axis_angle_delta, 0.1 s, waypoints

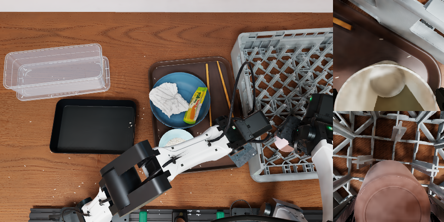R 236 -338 114, 26 -19 -95, -57 -82 0, 62. L 226 -162 79, 20 -26 -95, -80 -59 -1, 91. Camera 26 39 914, 34 0 -94, 0 -100 0

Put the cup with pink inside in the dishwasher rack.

right position: -0.1 0.0 -1.0; rotation: -0.18 0.77 -0.62 0.5; gripper: 2.1
left position: 0.0 0.1 -0.5; rotation: 0.66 0.66 0.35 1.4; gripper: 9.1
